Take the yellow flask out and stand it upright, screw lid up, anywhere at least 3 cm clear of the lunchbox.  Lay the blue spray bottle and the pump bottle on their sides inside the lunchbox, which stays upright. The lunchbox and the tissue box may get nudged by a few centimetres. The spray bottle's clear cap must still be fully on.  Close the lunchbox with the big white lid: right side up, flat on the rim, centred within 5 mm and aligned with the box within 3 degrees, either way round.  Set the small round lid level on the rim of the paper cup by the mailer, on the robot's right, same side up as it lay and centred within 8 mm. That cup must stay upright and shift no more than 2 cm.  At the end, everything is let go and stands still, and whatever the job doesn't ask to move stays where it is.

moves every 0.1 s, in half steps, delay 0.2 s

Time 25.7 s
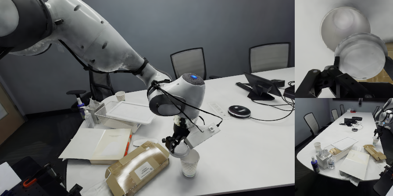C528 R515627362489598514414497450074e430492330

R479484487506500496490
R482484490506500496490
R482486490504500495490
R482486492
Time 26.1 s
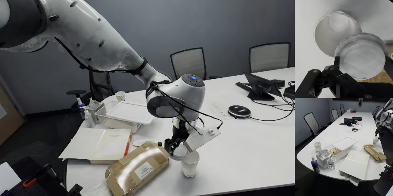C528 R514626359489598514414497450074e429490329

R480488491
R480494491
R484500492
R490506492
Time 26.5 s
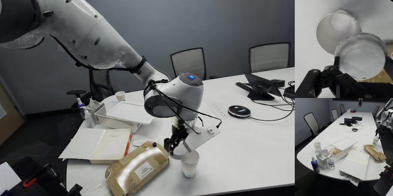C528 R513624359491598517413501450074e428488328

R497506495
R503506499
R504504499
R506504500
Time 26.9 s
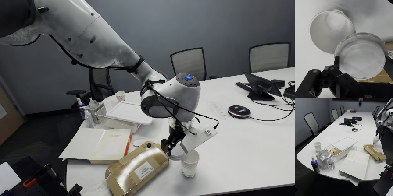C528 R511624358491598516413500450074e427486328

R506504502
R506504502
R506504502
R506504502
R506504502
R506504502
R506504502
R504504501
R502504501
hold
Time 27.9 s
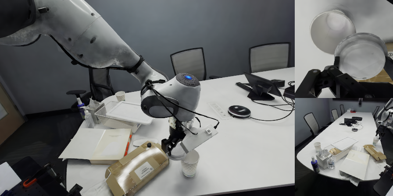C528 R512624358491598516414500450074e427487328

hold
hold
hold
hold
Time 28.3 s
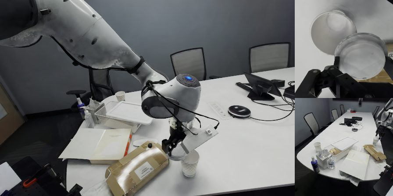C528 R512625358491598516414500450074e427487329

R515502499
R530504499
R546508501
R555514500
R543514498
R541516497
R537516498
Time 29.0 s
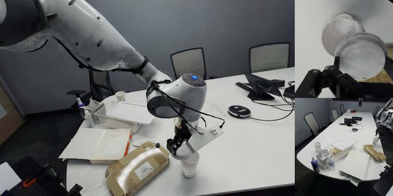C528 R518625359492598516414501450074e429490329

R532514500
R528514499
R523514499
R518512498
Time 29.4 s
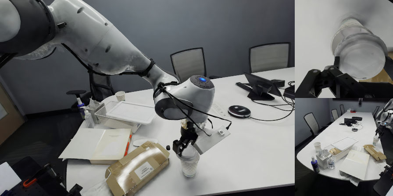C528 R523627359492598517414502450074e432495329

R511512498
R508512496
R503512497
R501510498
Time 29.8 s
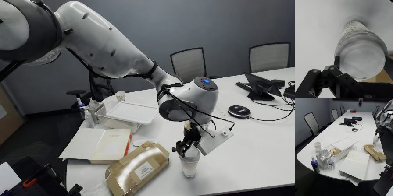C528 R526629359492598517414502450074e434498329

R499508497
R499506497
R499504497
R499504497
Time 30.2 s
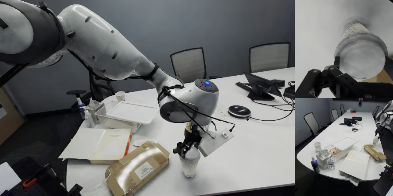C528 R526630359492598516414501449074e435499329

R498504499
R498506499
R498504499
hold
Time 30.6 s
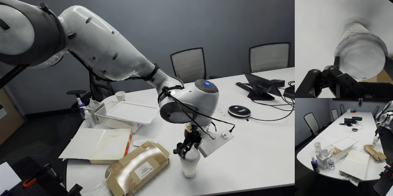C528 R526631358492598516414501449074e435500329

hold
hold
hold
hold
R499500497501502503515
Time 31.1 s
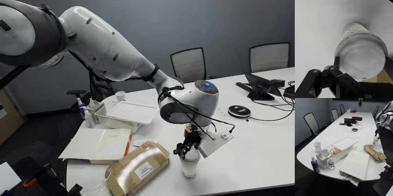C528 R526631359492598516414501450074e435500329

R499500497499500502515
R498500499499500502514
R500498500499500502508
R499500502
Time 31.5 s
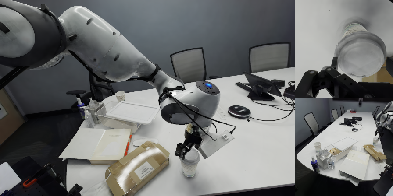C528 R526631358491598516413500450084e435500328

hold
hold
hold
hold
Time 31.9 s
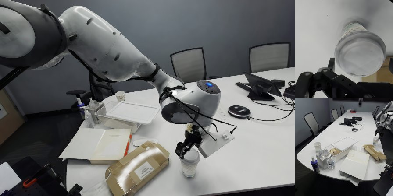C528 R526631358490598516413500450088e436500328

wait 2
R500474500
R500450500
R484416516499496497500
R467388529499492497500
R424402569497482497492
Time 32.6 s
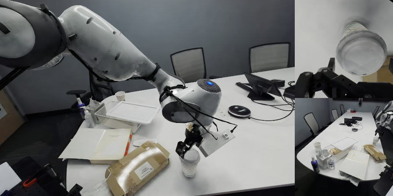C528 R526630359490598516413500450088e435499328

R384426600493474496492
R353458623492468493488
R341478632491466490495
R345486629491466489490
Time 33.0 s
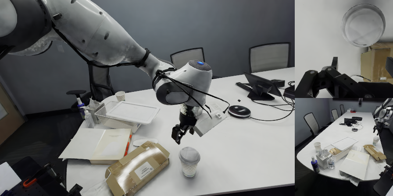C528 R520617370491599514418500442079e429492330

R352486621491466489495
R357482617493466489488
R364480617494466487494
R366480617494466487489
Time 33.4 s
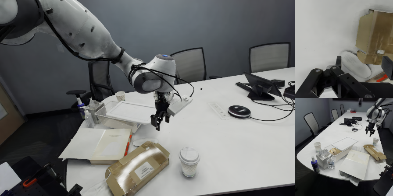C528 R499617393492599507430500428068e418486339

R365480619494466487495
R362486616495468490491
R360492613497472491500
R368500597499478491495
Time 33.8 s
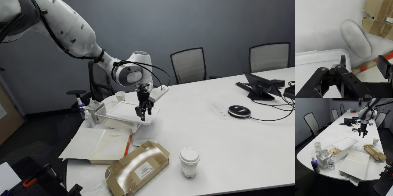C528 R479616414496600502445499417056e409485346

R376506585499484491500
R397512562500490494500
R415518545500494494500
R438518528
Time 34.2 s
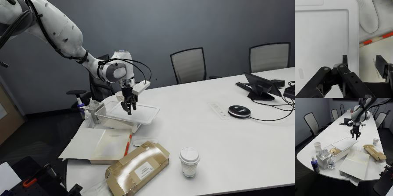C528 R458616430498600499455499411050e401484351

R454516518
R472512509
R484506503
R492504499
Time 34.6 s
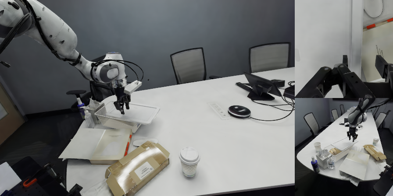C528 R448618435499600498456498410050e397485354

R494502498
R494502498
R495502496
R495502496
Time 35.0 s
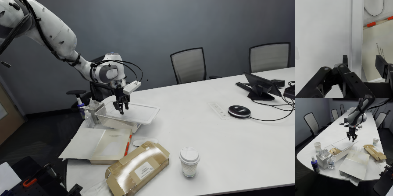C528 R447618436499600499456498410050e397486354

R493500496
R495496496
R499494496
R502492494
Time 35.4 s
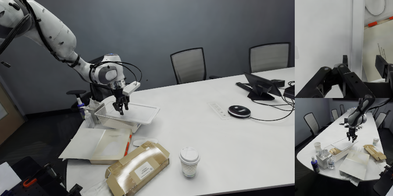C528 R447619436500600500456500410050e396486354

R504492495
R501492496
R499494497
R496498499
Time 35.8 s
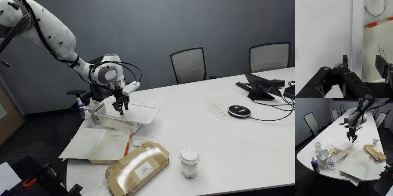C528 R447619436501600500456500410050e396485354

R496500499
hold
hold
hold
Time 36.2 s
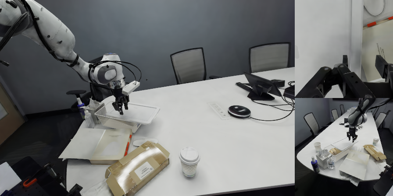C528 R447618436501600500456500410050e396485354

hold
R501522503
R499544504
R499562504
R499574508502498501500
R501572511
R499562515
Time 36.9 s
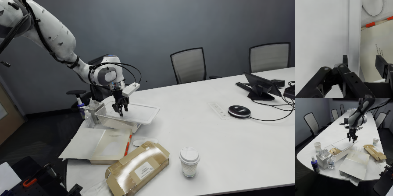C528 R446622434501600499456499410050e396486355

R501548515
R504536518
R506526521
R506520521
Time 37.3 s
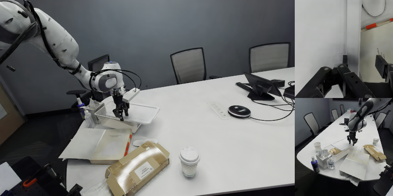C528 R446629433501600498457499410050e396489357

R506518521
R506518521
R506518521
R506518521
R504516518
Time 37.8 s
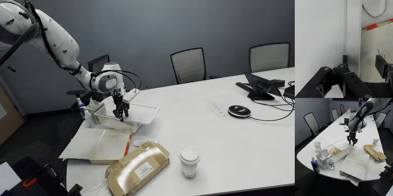C528 R446630433501600498457499410050e397490357

R504514512
R502508507
R499504504
R497506501
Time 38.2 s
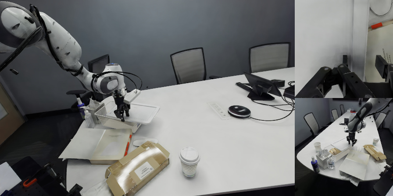C528 R446631435501600500457500410050e398492358

R496506499
R496504499
R496504499
R496504499
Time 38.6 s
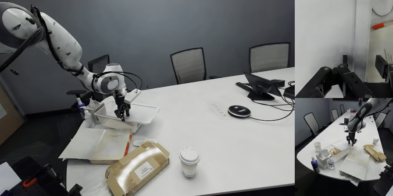C528 R447631436501600500457500410050e398492358

R496506499499500502460
R496508499499500502460
R495508496497500501460
R494510492497500501463
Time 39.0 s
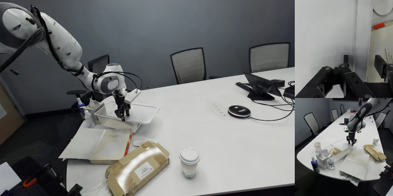C528 R447631437501600501457501410042e399492358

R495510490497500501472
R495510490497500501475
R495510490497500501475
R495510490497500501475
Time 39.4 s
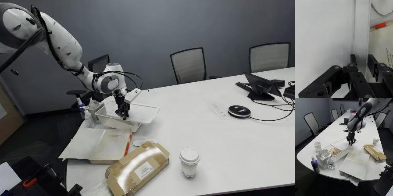C528 R447631437501600501457501410025e399492358

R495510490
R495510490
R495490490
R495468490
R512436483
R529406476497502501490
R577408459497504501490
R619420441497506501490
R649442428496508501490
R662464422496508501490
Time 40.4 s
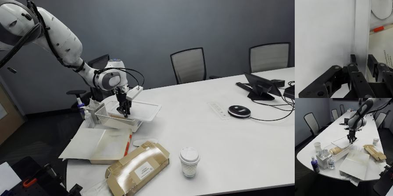C528 R452625436500600502456501410025e401490355

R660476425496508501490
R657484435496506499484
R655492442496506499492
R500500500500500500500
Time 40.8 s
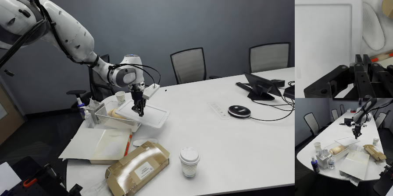C528 R476621424500600502452501412006e410490350

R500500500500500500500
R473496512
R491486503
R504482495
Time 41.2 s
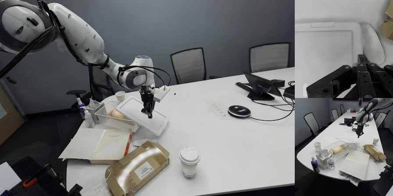C528 R485623421499600502452501413000e415494348

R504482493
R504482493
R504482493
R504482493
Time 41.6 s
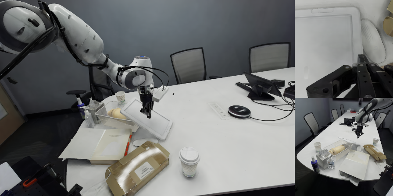C528 R485623421499600502452501412000e415494349

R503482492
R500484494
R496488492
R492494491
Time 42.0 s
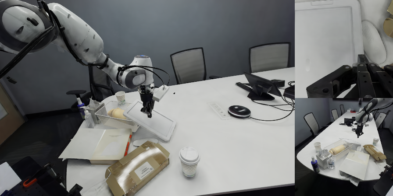C528 R486622421500600503451502413000e415494349

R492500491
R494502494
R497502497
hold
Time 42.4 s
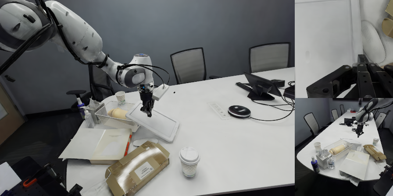C528 R485621421500600502451502413000e414493348

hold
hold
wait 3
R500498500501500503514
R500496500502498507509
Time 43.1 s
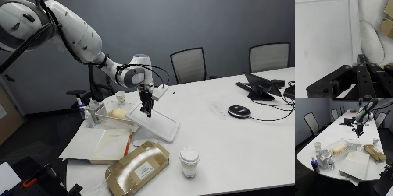C528 R485621420500600502451502413000e414492348

R500500500506496515523
R502506501511494525514
R503526505518492540530
R505546510525490551520
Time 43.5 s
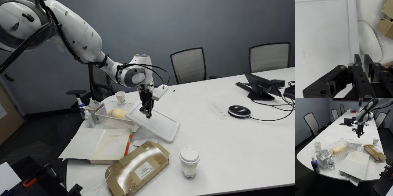C528 R484621419498600501451500413017e415493347

R511560516527490551518
R516570522526490547509
R514566528525492538509
R511556535522494529500
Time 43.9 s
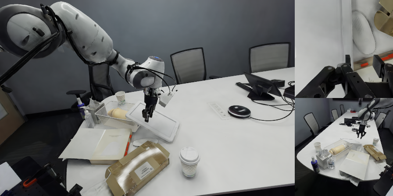C528 R483624416476597506455495411045e423497343

R509538537519496519500
R509522537515498511500
R507512534513498506500
R507508530513500506500
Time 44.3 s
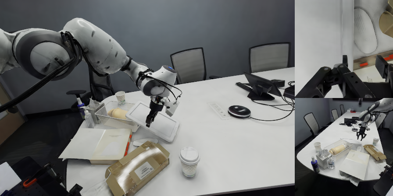C528 R484631416464593510458494409050e430508341

R507508523511500506500
R508510522511500506500
R508510515509500505500
R507508511508500503500
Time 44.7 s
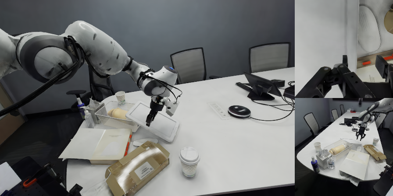C528 R484631418462592512459495409050e431510342

R504504506
R503500505
R499496502
R497496501
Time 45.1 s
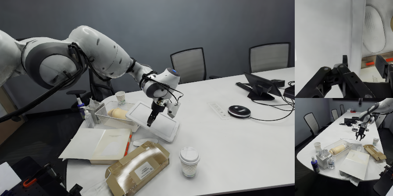C528 R485632420461591516459498409050e432513341

R498496499
R497498497
R499498496
R499498496
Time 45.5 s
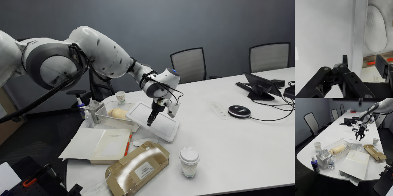C528 R485632420461591516459498409050e432513341

R499498496
R497498495
R497498495
R499498496
R497498495
R497498497
R497498495
R499498497
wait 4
